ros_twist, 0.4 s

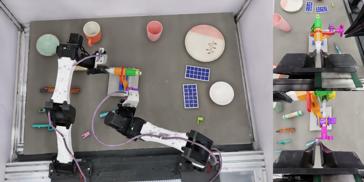R 265 40 137, 79 5 -61, -12 -96 -24, 14. L 428 108 183, -13 -84 -53, -99 14 3, 13. Camera -14 -11 1441, 26 -1 -97, -5 -100 0

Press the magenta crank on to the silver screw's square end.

right_twist: {linear: {x: 0.000, y: -0.001, z: 0.000}, angular: {x: 0.00, y: 0.00, z: 0.00}}
right_gripper: {position: 0.000}
left_twist: {linear: {x: 0.000, y: 0.000, z: 0.000}, angular: {x: 0.00, y: 0.00, z: 0.00}}
left_gripper: {position: 0.000}
